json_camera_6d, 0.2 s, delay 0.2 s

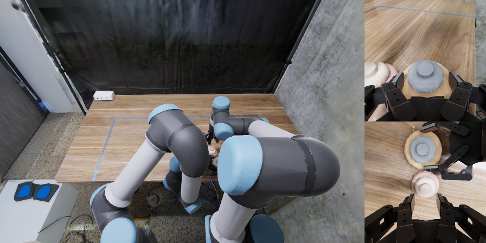R 175 111 999, 0 67 74, -96 21 -19, 37. L 195 236 1006, 78 14 61, 37 69 -62, 72. Camera 930, 0 -68 -74
{"right": {"position": [0.175, 0.111, 0.999], "rotation": [0.277, 0.710, -0.648, -0.961, 0.206, -0.185], "gripper": 0.037}, "left": {"position": [0.195, 0.236, 1.006], "rotation": [0.508, -0.710, -0.488, 0.367, 0.691, -0.623], "gripper": 0.072}}

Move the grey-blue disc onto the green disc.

{"right": {"position": [0.209, 0.160, 0.961], "rotation": [0.347, 0.692, -0.633, -0.938, 0.258, -0.232], "gripper": 0.037}, "left": {"position": [0.193, 0.238, 1.008], "rotation": [0.513, -0.710, -0.482, 0.368, 0.689, -0.624], "gripper": 0.072}}
